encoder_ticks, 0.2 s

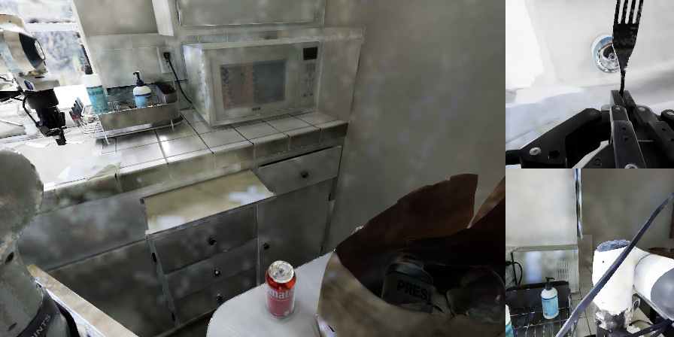R joints 38 19 18 -110 -8 127 109, 360 502 274, 1 0 -100, 76 65 1, 5. Camera 1 -410 576, 76 42 -50, 47 -88 -3
2482,2261,2249,801,1953,3490,3290,5

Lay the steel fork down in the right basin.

2511,2346,2252,897,1938,3466,3297,0
